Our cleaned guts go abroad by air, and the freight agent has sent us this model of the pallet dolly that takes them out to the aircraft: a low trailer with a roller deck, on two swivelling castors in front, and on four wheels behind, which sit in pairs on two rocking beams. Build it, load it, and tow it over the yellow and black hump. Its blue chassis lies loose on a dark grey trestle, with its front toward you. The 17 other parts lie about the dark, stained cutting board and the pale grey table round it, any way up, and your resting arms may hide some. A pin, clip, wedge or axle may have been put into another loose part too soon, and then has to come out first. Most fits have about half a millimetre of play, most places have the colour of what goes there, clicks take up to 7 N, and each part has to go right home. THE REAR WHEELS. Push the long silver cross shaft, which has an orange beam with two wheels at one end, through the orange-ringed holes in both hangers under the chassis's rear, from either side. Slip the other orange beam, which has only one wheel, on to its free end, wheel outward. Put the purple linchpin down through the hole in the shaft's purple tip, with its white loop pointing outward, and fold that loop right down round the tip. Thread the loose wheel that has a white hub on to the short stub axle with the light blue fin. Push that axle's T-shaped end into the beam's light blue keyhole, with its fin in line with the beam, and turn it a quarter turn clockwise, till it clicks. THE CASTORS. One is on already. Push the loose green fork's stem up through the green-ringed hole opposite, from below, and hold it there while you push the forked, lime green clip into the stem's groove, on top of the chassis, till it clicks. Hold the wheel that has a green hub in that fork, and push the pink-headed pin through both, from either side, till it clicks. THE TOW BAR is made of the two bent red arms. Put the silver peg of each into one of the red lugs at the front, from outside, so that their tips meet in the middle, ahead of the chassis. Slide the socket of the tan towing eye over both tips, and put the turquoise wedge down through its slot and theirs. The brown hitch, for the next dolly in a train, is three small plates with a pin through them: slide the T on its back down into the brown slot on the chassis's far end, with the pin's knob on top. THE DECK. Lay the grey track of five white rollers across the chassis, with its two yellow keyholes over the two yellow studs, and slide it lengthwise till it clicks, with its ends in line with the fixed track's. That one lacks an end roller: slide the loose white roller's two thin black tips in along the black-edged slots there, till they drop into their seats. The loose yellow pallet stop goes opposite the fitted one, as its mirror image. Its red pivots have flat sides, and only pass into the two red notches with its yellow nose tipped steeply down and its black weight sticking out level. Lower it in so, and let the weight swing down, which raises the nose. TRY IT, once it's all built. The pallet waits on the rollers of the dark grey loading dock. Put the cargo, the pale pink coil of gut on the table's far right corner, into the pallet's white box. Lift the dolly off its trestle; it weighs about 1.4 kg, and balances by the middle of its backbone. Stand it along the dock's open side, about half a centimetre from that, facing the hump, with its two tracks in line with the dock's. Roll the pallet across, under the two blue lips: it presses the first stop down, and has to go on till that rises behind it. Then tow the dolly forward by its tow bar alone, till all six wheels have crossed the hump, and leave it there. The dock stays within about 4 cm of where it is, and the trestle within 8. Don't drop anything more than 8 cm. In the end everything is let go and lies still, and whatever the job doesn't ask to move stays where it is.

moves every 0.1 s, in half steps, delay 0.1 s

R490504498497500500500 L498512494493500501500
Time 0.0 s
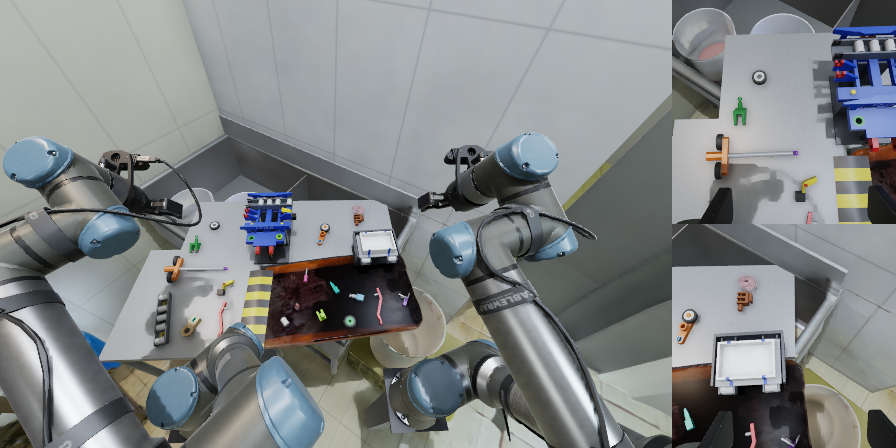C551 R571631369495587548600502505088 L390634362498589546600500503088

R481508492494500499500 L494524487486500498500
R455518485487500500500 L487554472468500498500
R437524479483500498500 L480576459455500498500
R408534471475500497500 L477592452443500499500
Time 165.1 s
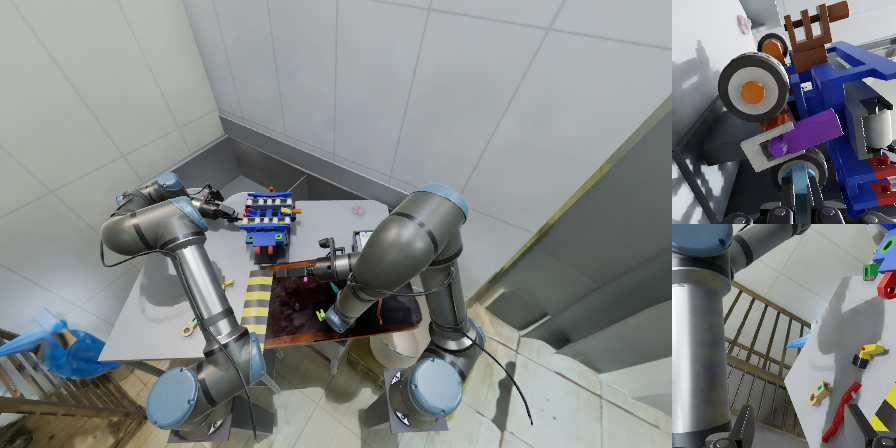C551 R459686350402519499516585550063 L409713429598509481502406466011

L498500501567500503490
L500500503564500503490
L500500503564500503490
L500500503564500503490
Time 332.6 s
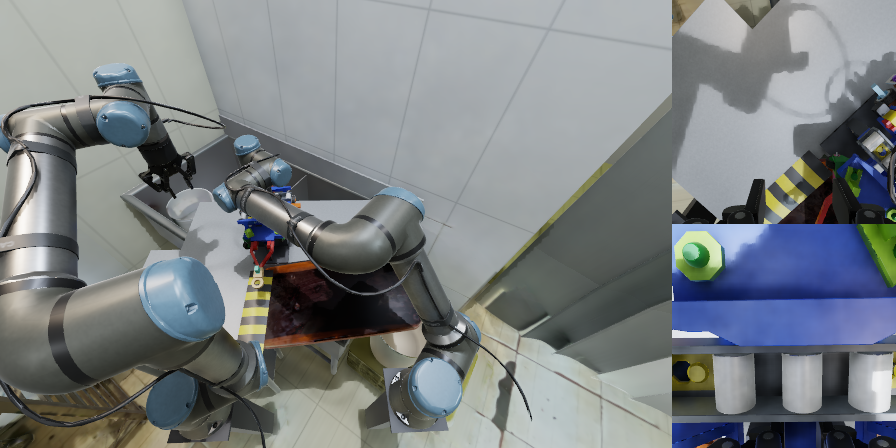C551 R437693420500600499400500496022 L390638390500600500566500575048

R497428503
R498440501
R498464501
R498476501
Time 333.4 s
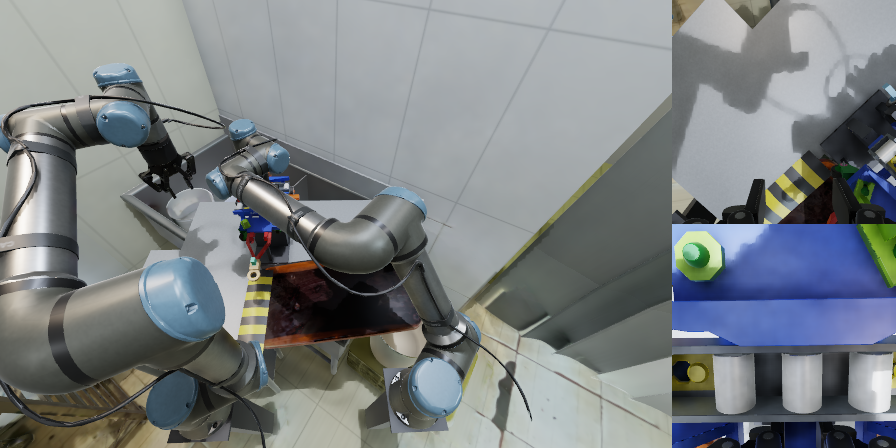C551 R437684420500600499400500496022 L390638390500600500566500575048

R500494500
hold
hold
hold
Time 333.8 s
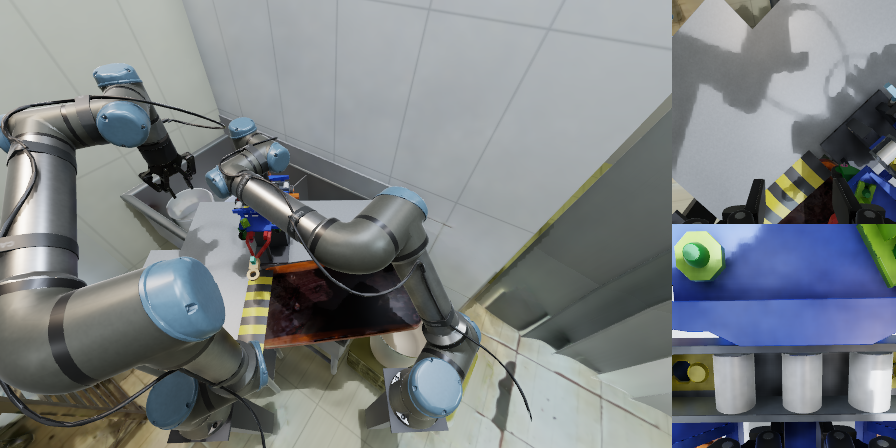C551 R437683420499600499400499496022 L390638390500600500566500575048

hold
R507500497
R515500493
R533500481500504500490
R548500474500508500490
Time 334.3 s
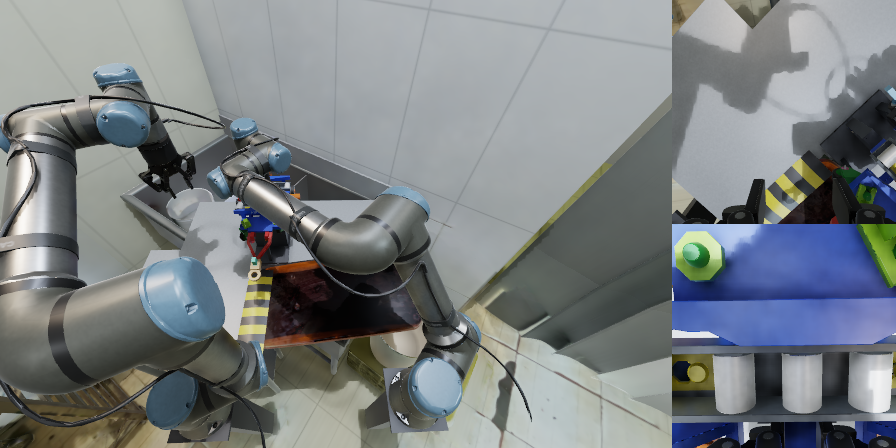C551 R439683419499600500400499496022 L390638390500600500566500575048

R571494458499524498490
R581488451500536500490
R590484436500548500490
R590482430500554500490
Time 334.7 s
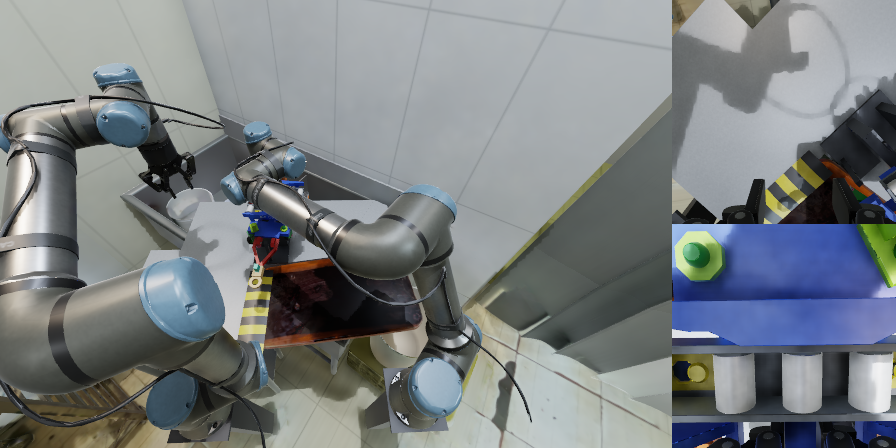C551 R453681410499600500401499516022 L390638390500600500566500575048

R590484423499558498490
R585484421500558500490
R583490418500556500490 L512498496500502500500
R579490413500554500490 L522496492502504499500
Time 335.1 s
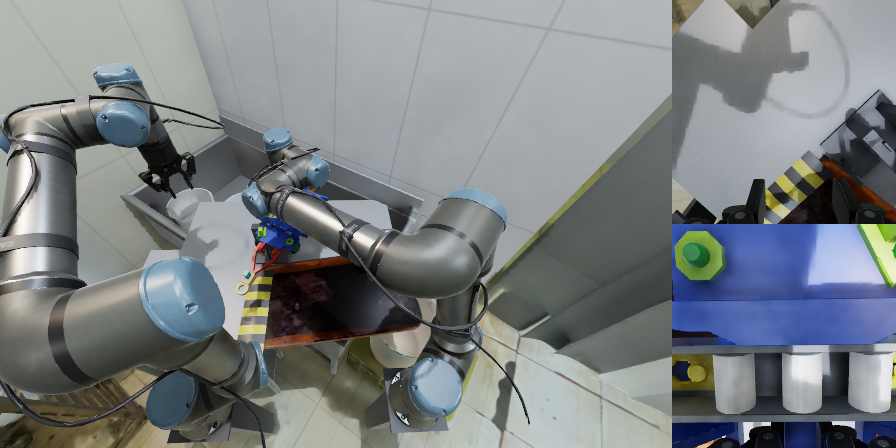C551 R468678398500600499411500546022 L390638390500600500566500575048

R579498411499552498490 L555502482505514496500
R578500409500552500490 L580508475509524495500
R577506410500550500490 L611520465517540492500
R577510410500550500490 L622528461520550489500
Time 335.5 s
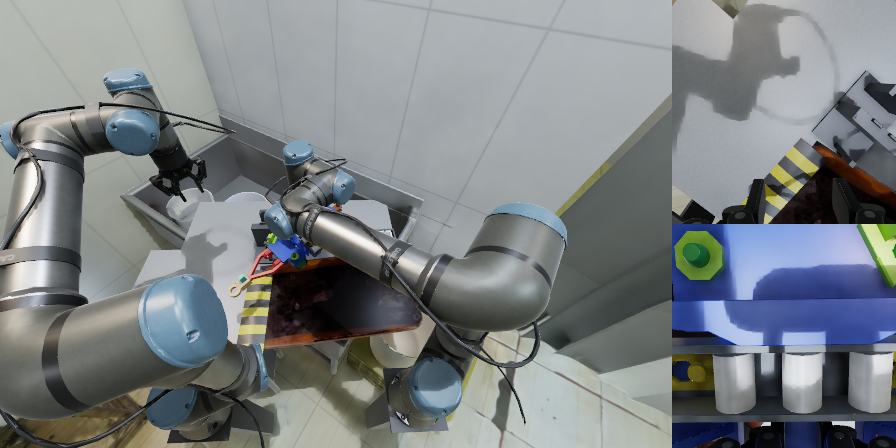C551 R484678379499600500435500576022 L403640386503600505576495565048

R575516411499548498490 L631538459523558487500
R575520411500546500490 L631542459521558488500
R574528413500544500490 L630546460524560488500
R575532414500542500490 L628548459524560488500
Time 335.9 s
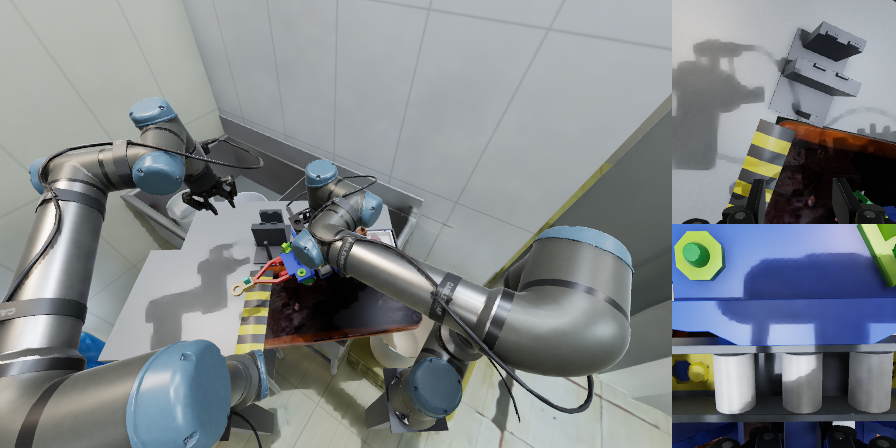C551 R497680365499600500457500590022 L424647379513598515592482536048

R576542419499540498490 L627552460526560487500
R575546421500538500490 L627554460524560488500
R576558429500532500490 L628556461524558488500
R575562434500526500490 L628556461524558488500
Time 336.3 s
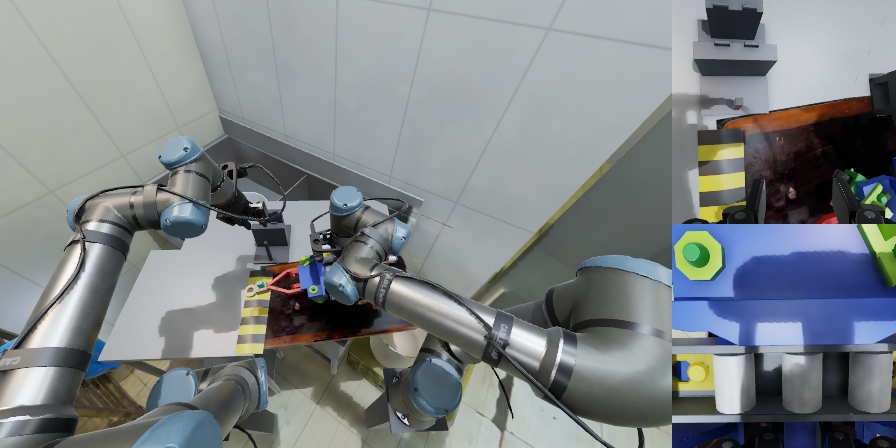C551 R511688350499600500481500598022 L447656372528594522596472495048

R577574449499514498490 L625558461523556487500
R577580459500506500490 L624560462524556488500
R577588484 L622564464524550488500
R578588501 L622566464522548490500
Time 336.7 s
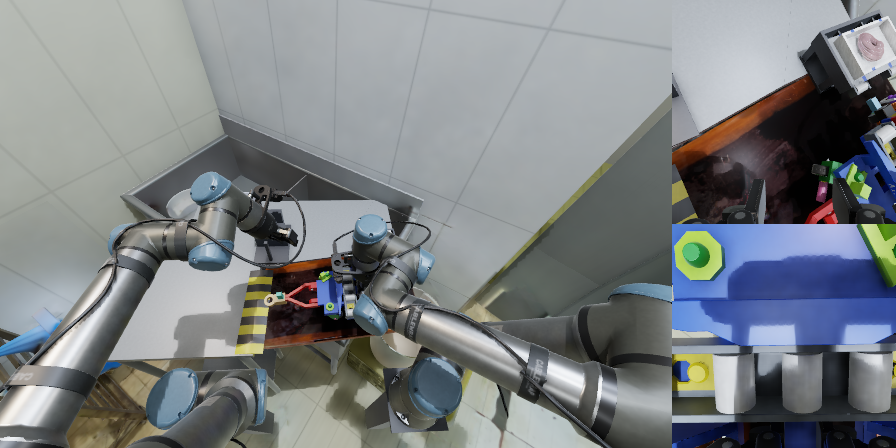C551 R527703341499600500490500599022 L473669364545586523583469454048

R577582523 L606564469515536490500
R576576531 L591558476512528493500
R563560534 L561544487507514497500
R554550529 L541532490504508499500
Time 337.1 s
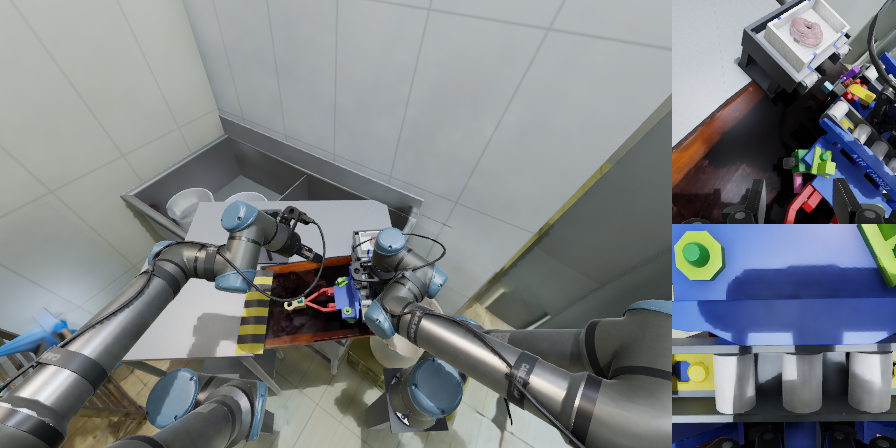C551 R540716346499600500490500599022 L491679359553582521571471436048

R533532519 L516514497
R526524513 L506506498
R511512504
R508506501
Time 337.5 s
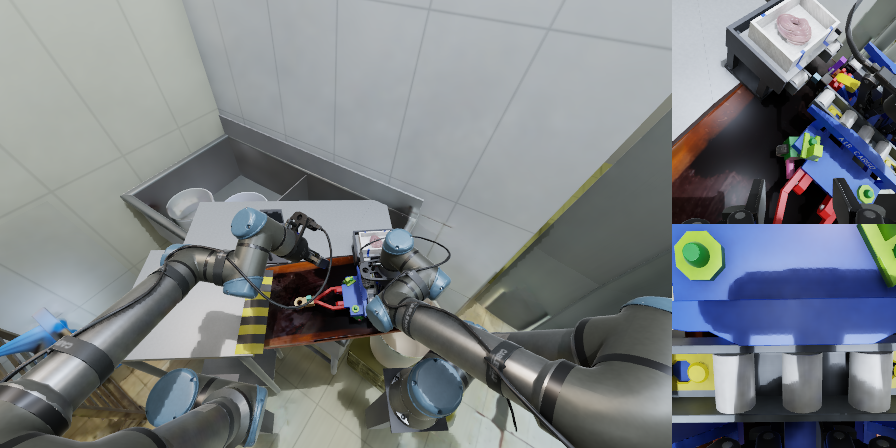C551 R544720349499600500490500599022 L493681359553582521570471435048

R502502499
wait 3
R499506506499502498490
R498512510
R496512524
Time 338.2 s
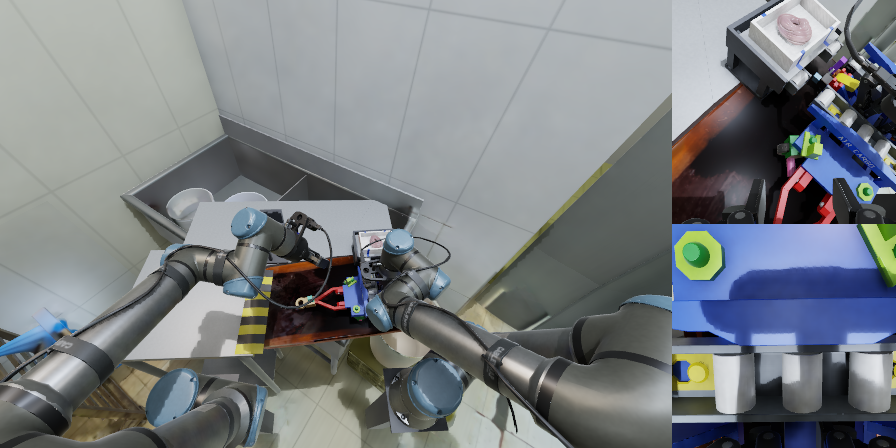C551 R545721349499600500490500600022 L493681359553582521570471435048

R495510532
R495508529
R497508518
R501508507
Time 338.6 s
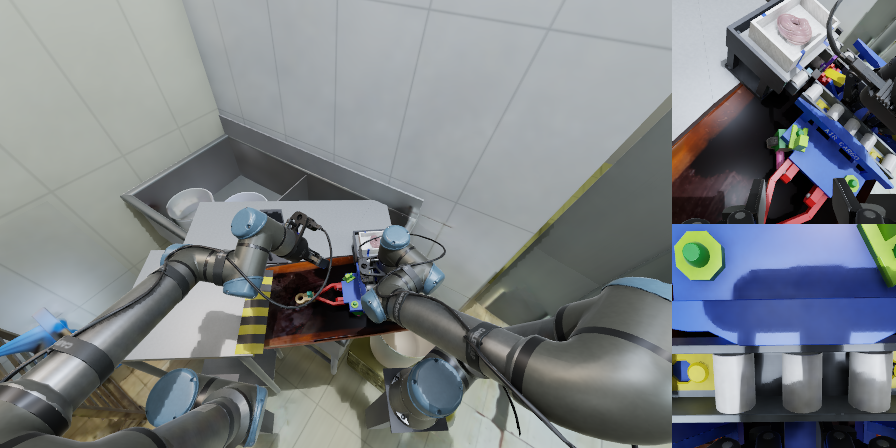C551 R544723354499600499491501600022 L493681359553582521570471435048

R501506504
hold
hold
hold
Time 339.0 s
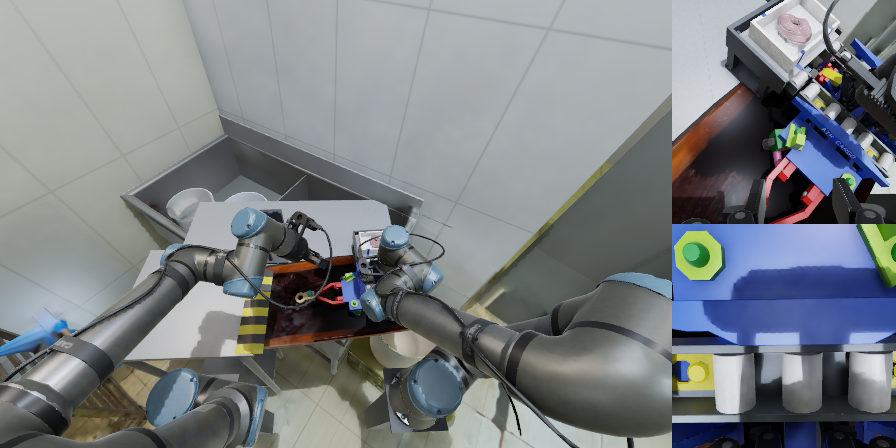C551 R544724355499600500491500600022 L493681359553582521570471435048

hold
hold
hold
hold
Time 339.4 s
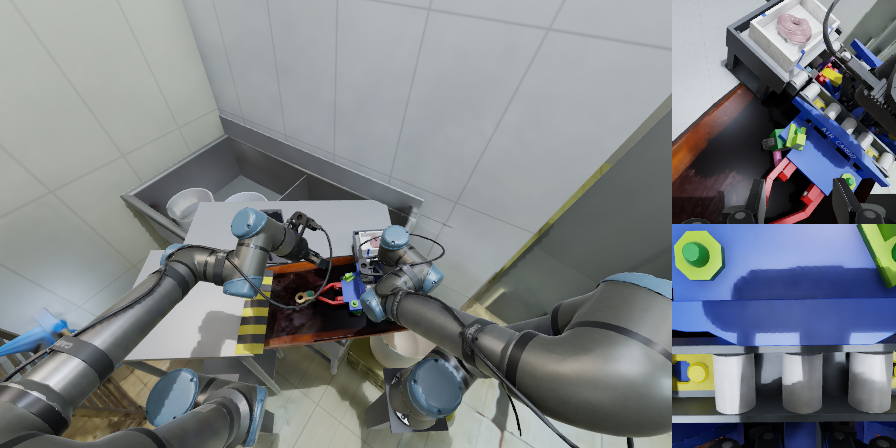C551 R544724354499600500491500600022 L493681359553582521570471435048

hold
L489504496501504502500
L481506492501506504500
L461530483507522515500
L450552476511536527500
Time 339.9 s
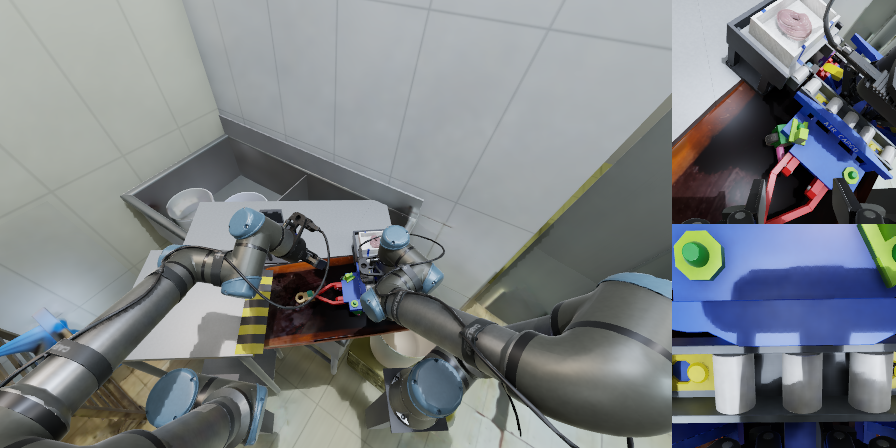C551 R544724354499600500491500600022 L490682357551584519568474432048

L436584472514556537500
L434600469515564542500
L435616467511570540514
L439620469509570539514
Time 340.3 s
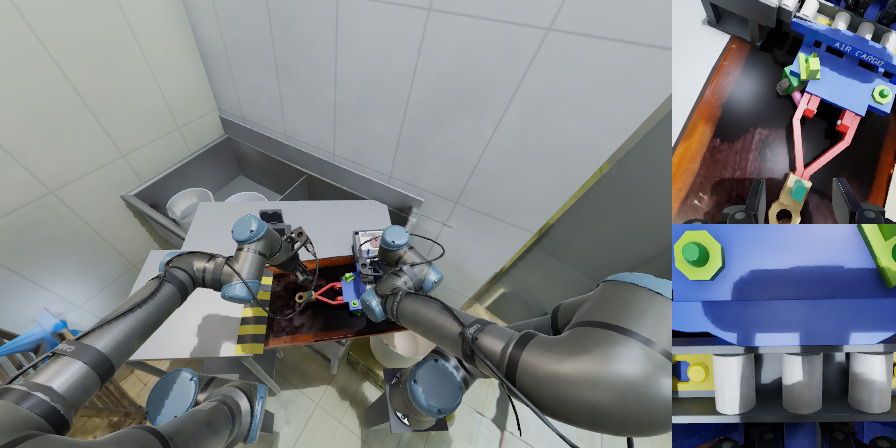C551 R544724354499600500491500600022 L478699352535593511541496409049

L453608476503556529513
L464594480502542522500
L480564488500522510500
L488546492499512506500
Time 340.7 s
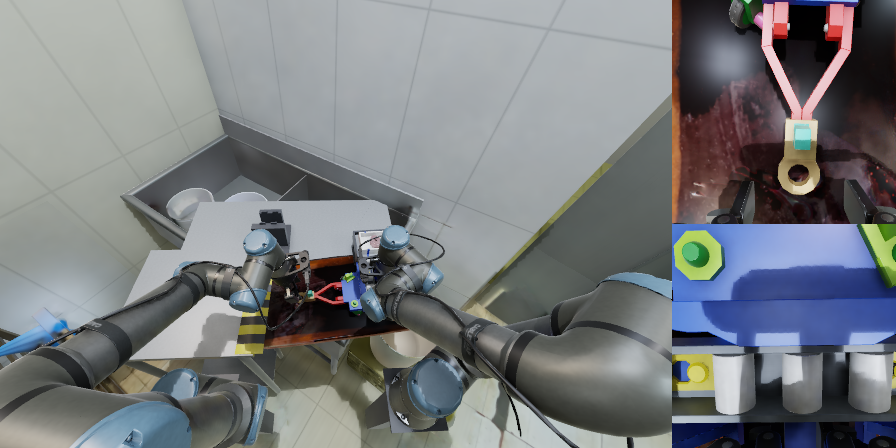C551 R544724354499600500491500600022 L471717348523597504512501401062

L497520497
L497510497
hold
hold
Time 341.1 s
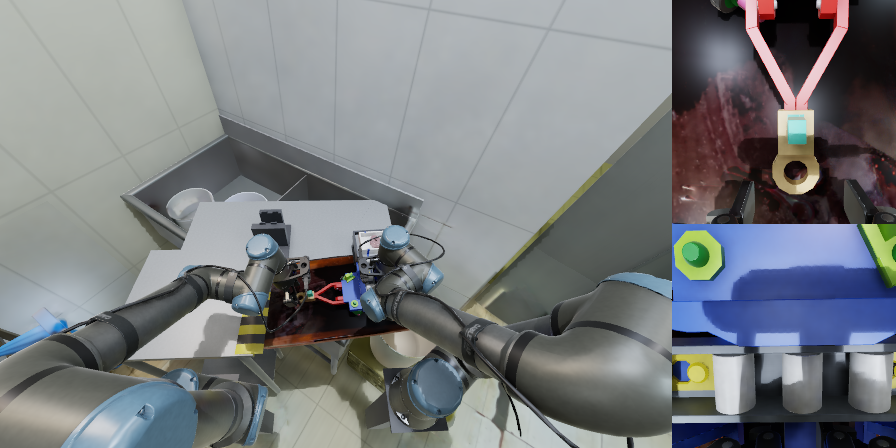C551 R544724354499600500491500600022 L470719348522597503511501401062

L501510502500500497500
L504518502501500494500
L510530502501500492500
L511538501501502492500
L510538502
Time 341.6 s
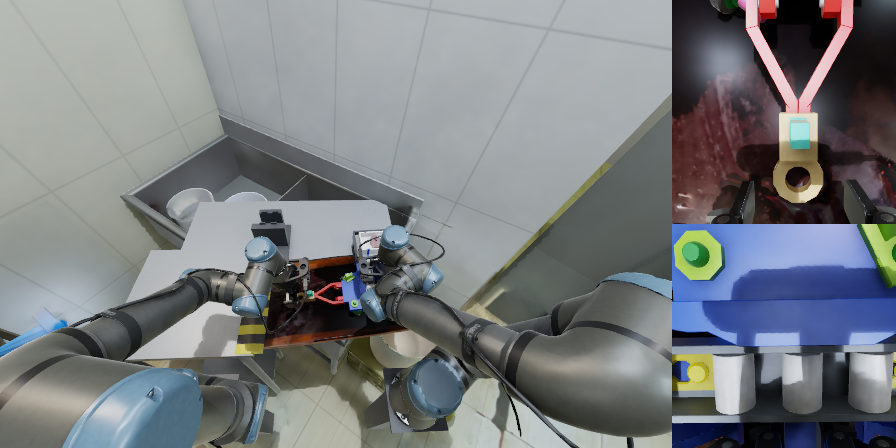C551 R544724354499600500491500600022 L472724349526596504511501401062

L508532501
L506520501
L503514497
L502506499
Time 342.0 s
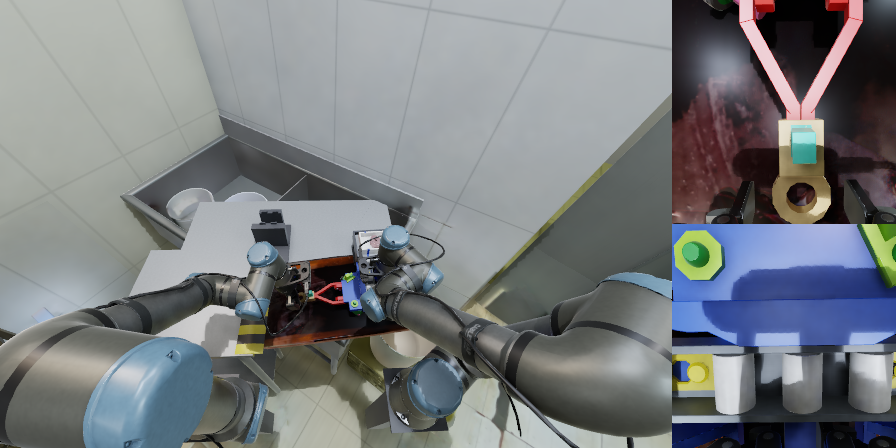C551 R544724354499600500491500600022 L473728349527596504510501401062

L502504499
L502502499500498500460
L500502500500498500460
L500502500500500500460
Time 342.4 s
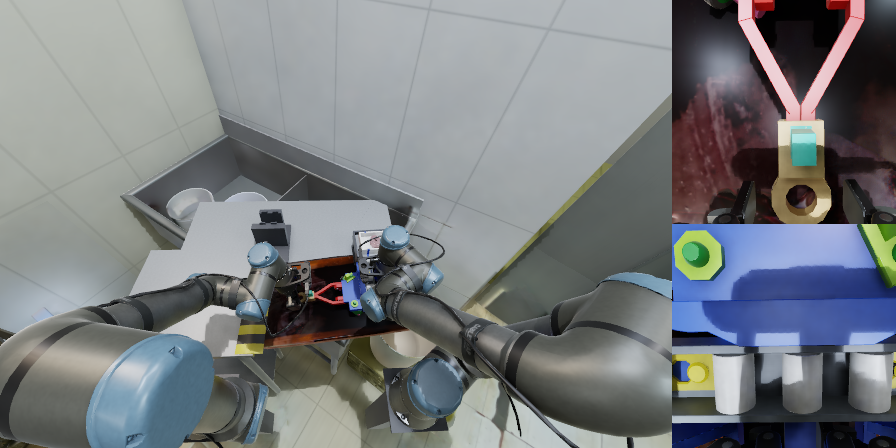C551 R544724354499600500491500600022 L473729349527596504511501401053

L500502500500500500460
L500500500500500500461
L500500500500500500461
L499500498500500500462
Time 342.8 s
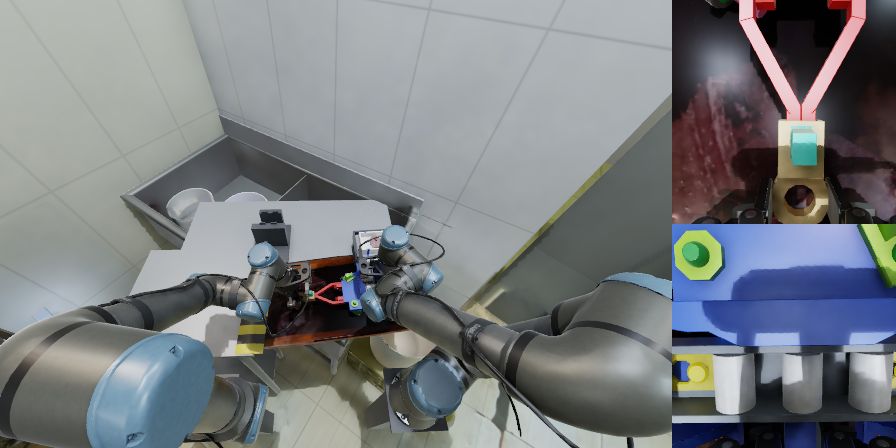C551 R544724354499600500491500600022 L473729349527596504511501401038

hold
R500500500499500498514
R500500500499500498514
R500500500499500498514
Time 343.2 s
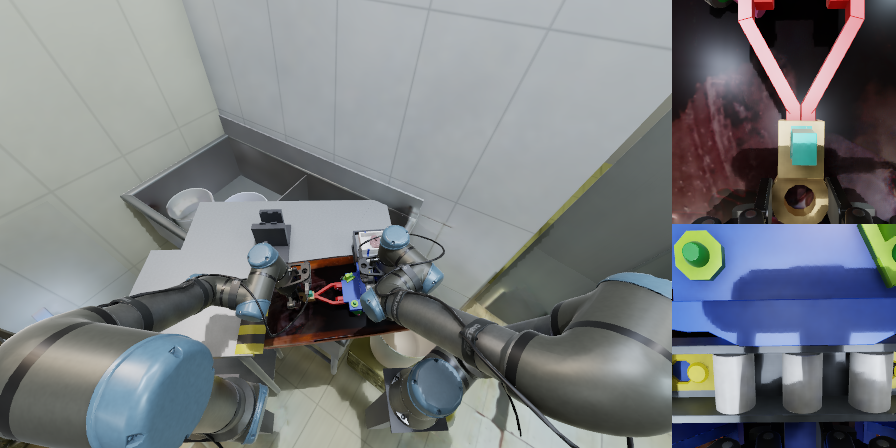C551 R544724354500600499491501600025 L473729349527596504511501401038

R497498500500500500507
R498486501
R498472501
R498452501
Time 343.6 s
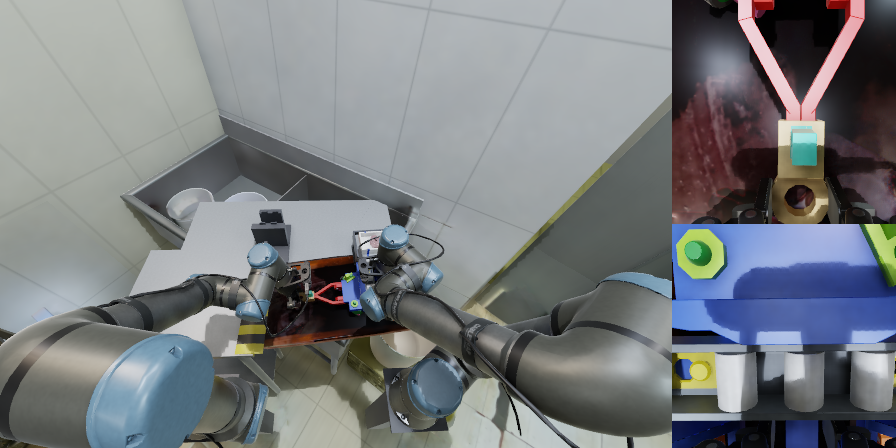C551 R544722354500600499491501600035 L473729349527596504511501401038

R500440500
R498432501
R498432501
R499438508
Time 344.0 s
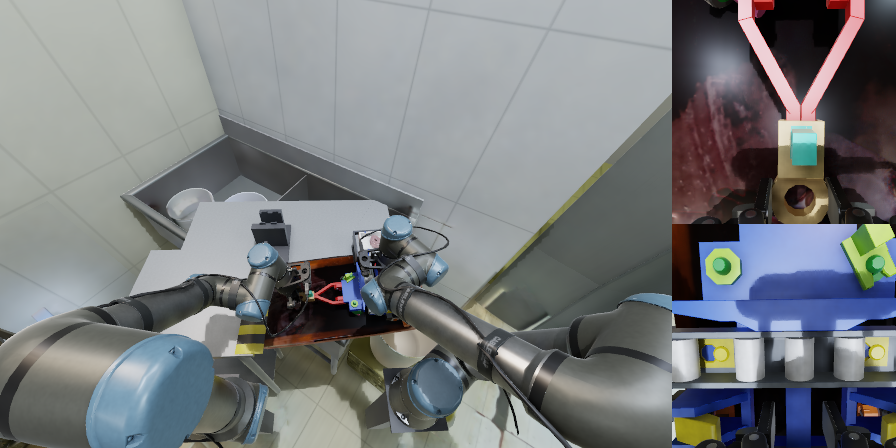C551 R544711354500600499491501600035 L473729349527596504511501401038

R498442514500498500500
R499450547500472500500
R497452577501448502500
R498460609500416500500
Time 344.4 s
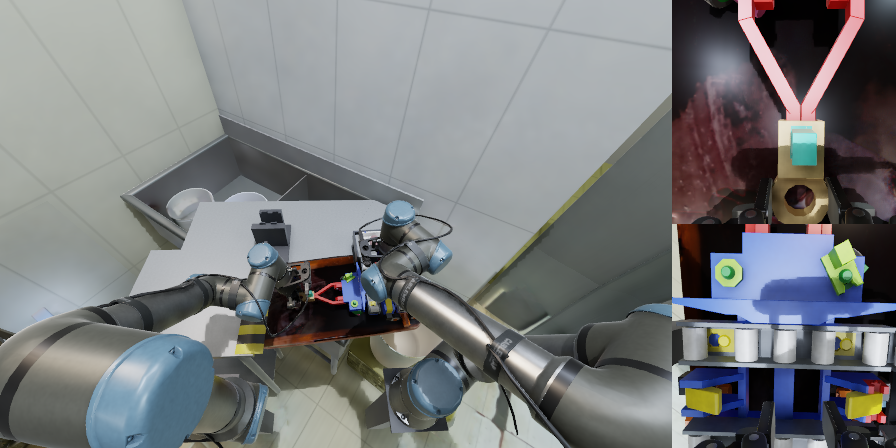C551 R544702360500600499481501598035 L473729349527596504511501401038

R497466621500402500500
R497478628499390498500
R496484626500390500500
R496492626499390498500
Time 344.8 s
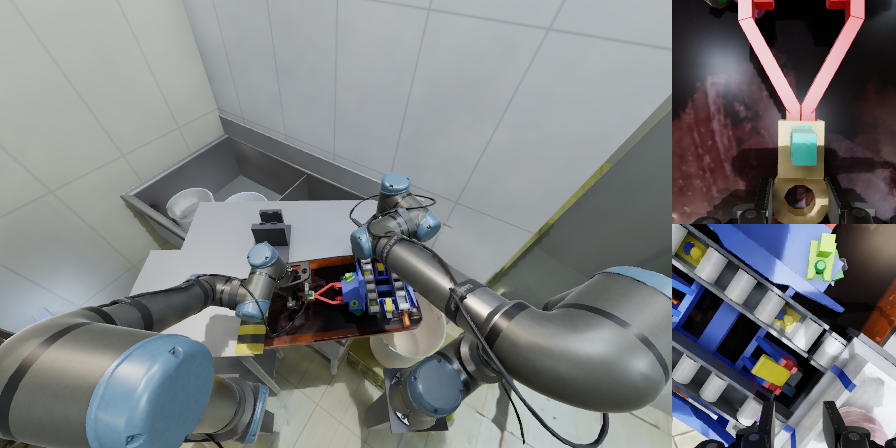C551 R543697381500600499427501568035 L473729349527596504511501401038

R496498629499390498500
R497510618499404498500
R498520607499418498500
R499522572499452498500
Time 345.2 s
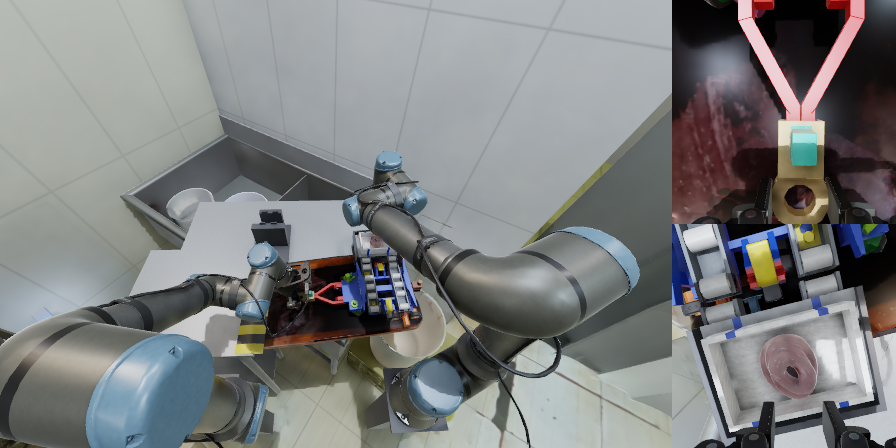C551 R542697406501600499400501503035 L473729349527596504511501401038

R500522548500474497500
R501512517
R501506507
hold
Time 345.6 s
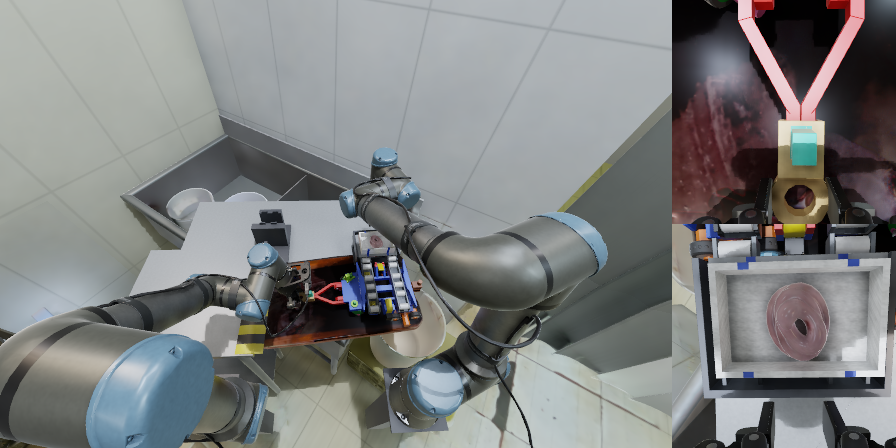C551 R542700412503600500400503492035 L473729349527596504511501401038

hold
R500512500
R500526500
R499546498498498501500
R499554496
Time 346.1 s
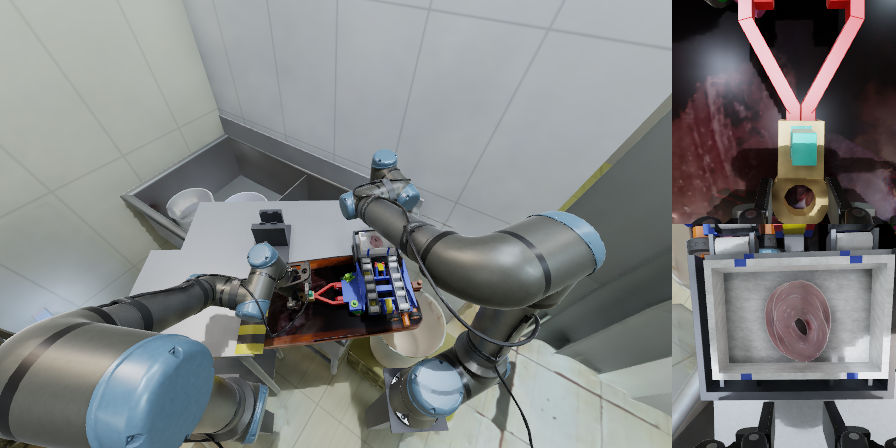C551 R542703412503600500400502492035 L473729349527596504511501401038

R500540490
R502520486
R502504480
R501500479
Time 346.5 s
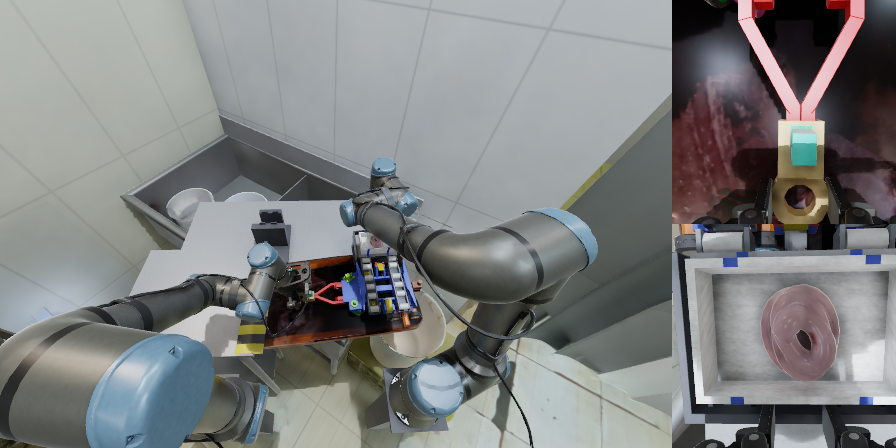C551 R542709410502600499400502491035 L473729349527596504511501401038

R502500470
R501500466
R501500460
R503500459
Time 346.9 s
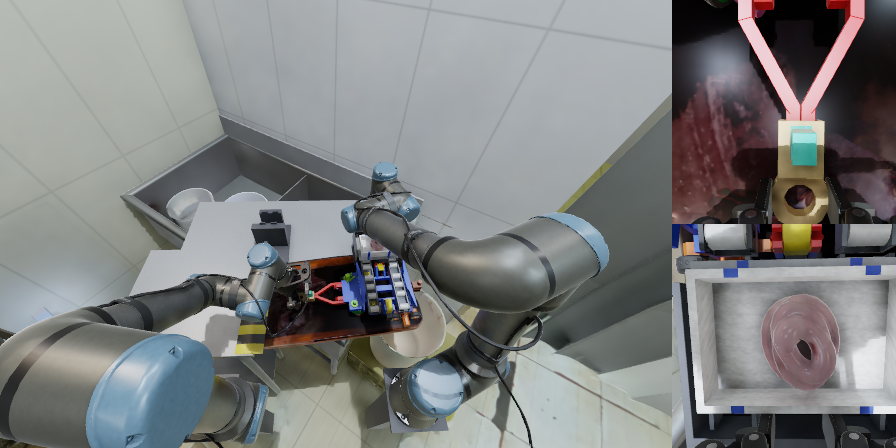C551 R542709405502600499400502491035 L473729349527596504511501401038

R502500458
R502498458
R503498459
R503500459
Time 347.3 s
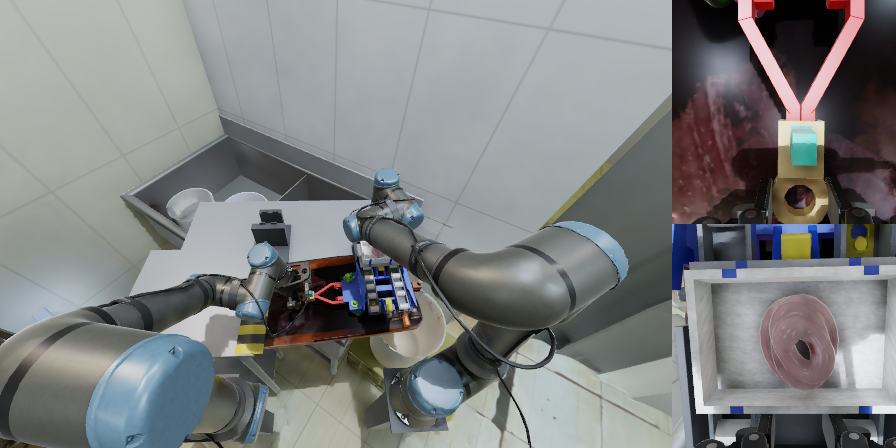C551 R543709398502600499400502491035 L473729349527596504511501401038

R503500459
R502500458
R503500459
R502500458
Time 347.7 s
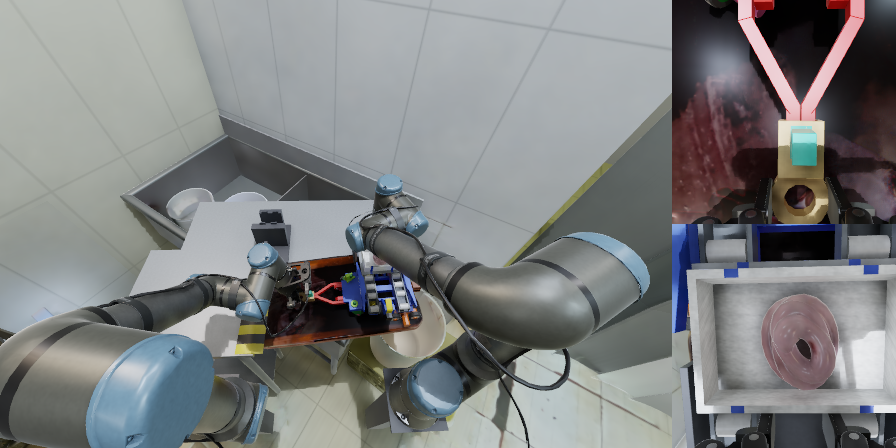C551 R544709389502600499400502491035 L473729349527596504511501401038

R503500459
R503500456
R505500458
R502500458
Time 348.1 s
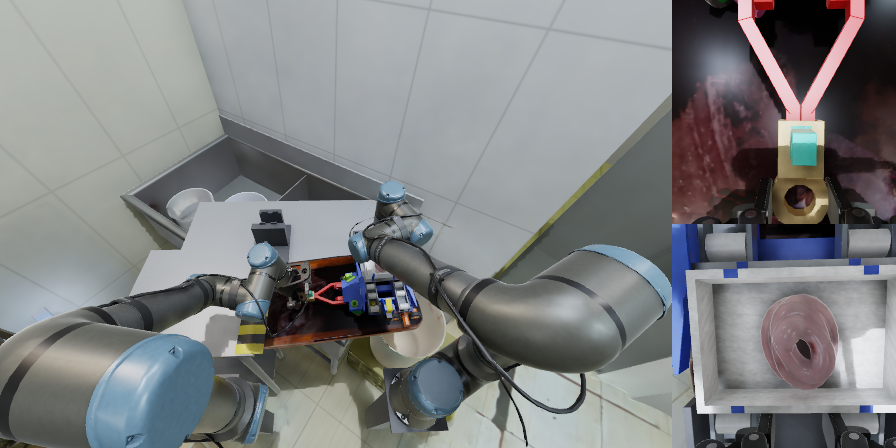C551 R544709382502600499400502491035 L473729349527596504511501401038

R503500459
R503502456
R505500458
R503500459
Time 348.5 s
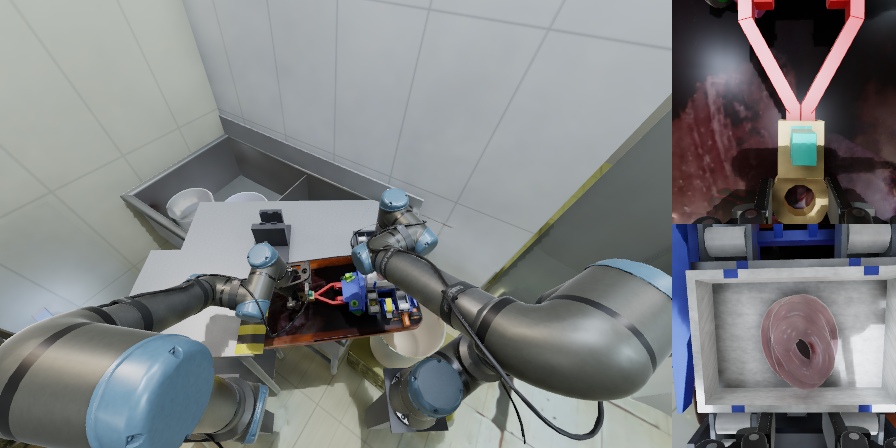C551 R545709375502600499400502491035 L473729349527596504511501401038

R502500470
R502502478
R502502483
R502500483
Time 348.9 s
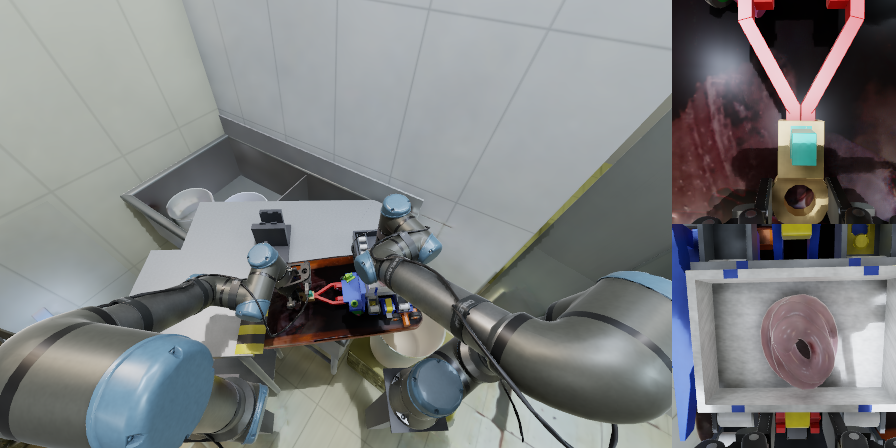C551 R546709370502600499400502491035 L473729349527596504511501401038

R500500487
R501500489
R499502493
R501502494
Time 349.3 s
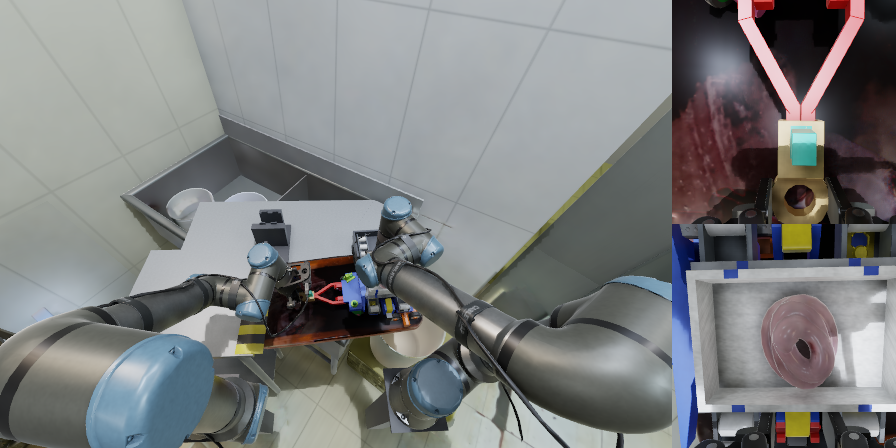C551 R546708368502600499400502491035 L473729349527596504511501401038

hold
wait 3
R498496504
R499494511
R499468511
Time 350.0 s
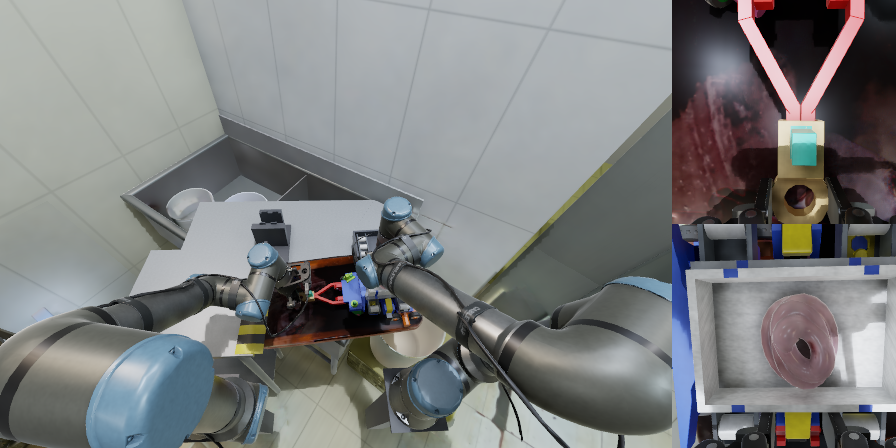C551 R545708369502600499400502491035 L473729349527596504511501401038

R499446508
R499424506
R501422507
R501436507
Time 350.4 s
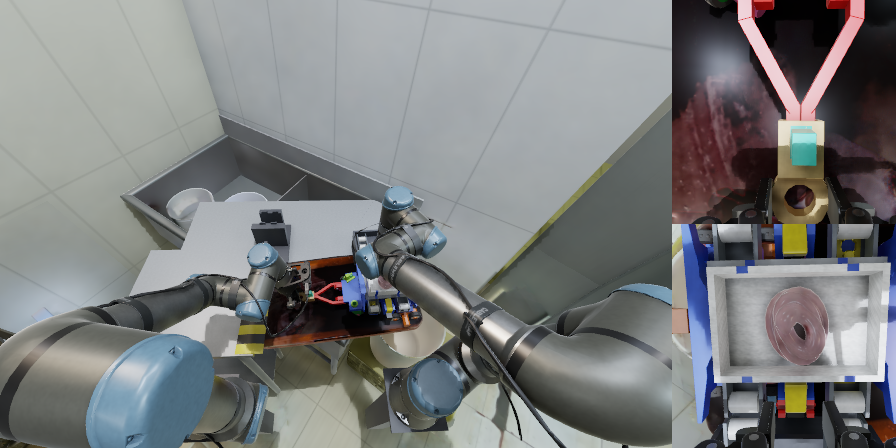C551 R545697370502600499400502491035 L473729349527596504511501401038

R499454506
R500478503 L493498498
R500490500 L488498494
L477496490
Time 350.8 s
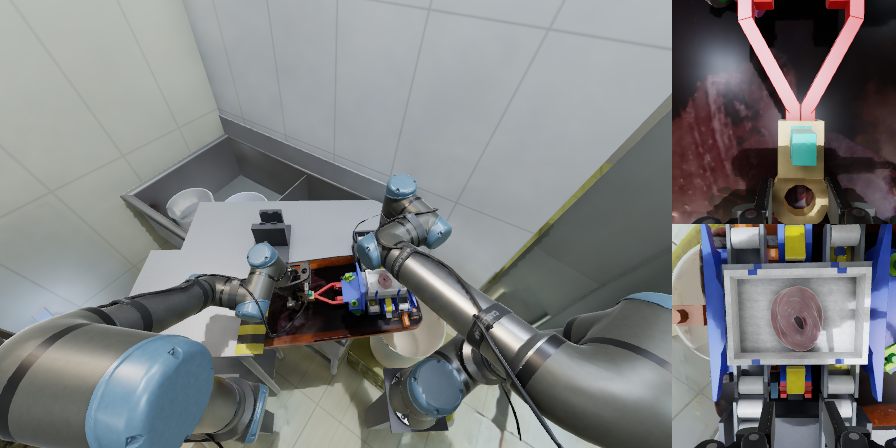C551 R545691371502600499400502491035 L472729349527596504511501401038

L474496490500498500490
L468494489
L471494490
L470496491
